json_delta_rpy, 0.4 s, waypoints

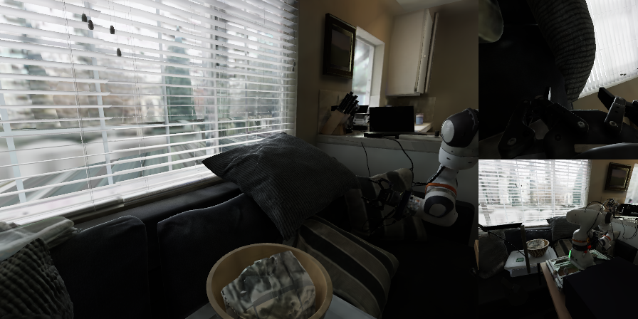R 501 -527 -12, 96 13 24, -19 -28 94, 87. Camera 217 695 376, 66 -72 -20, -74 -67 -2

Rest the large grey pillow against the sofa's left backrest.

{"arm": {"position": {"x": 70.6, "y": 5.3, "z": 25.1}, "rotation": {"roll": -0.1, "pitch": -0.3, "yaw": -1.8}}}
